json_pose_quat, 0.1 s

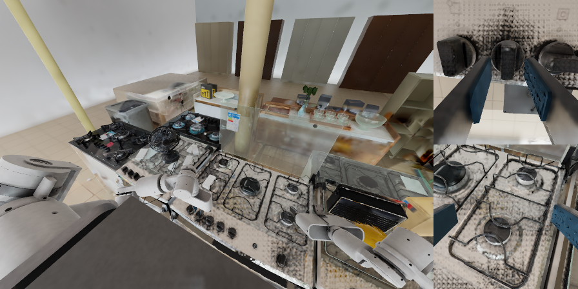R 515 -144 168, 70 32 -64, 41 -91 0, 94. L 343 293 59, 7 1 -100, 6 -100 0, 30. Base. Head 28 38. Camera 49 25 770, 70 38 -60, 48 -88 0
{"right": {"position": [0.515, -0.144, 0.168], "rotation": [0.090, -0.886, -0.189, -0.413], "gripper": 0.094}, "left": {"position": [0.343, 0.293, 0.059], "rotation": [0.003, -0.999, -0.028, -0.037], "gripper": 0.030}, "base": [0.000, 0.000, 0.000], "head": [0.488, 0.661]}

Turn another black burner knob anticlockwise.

{"right": {"position": [0.516, -0.144, 0.168]}, "left": {"position": [0.345, 0.294, 0.053], "rotation": [0.004, -0.999, -0.001, -0.037], "gripper": 0.025}, "head": [0.486, 0.660]}
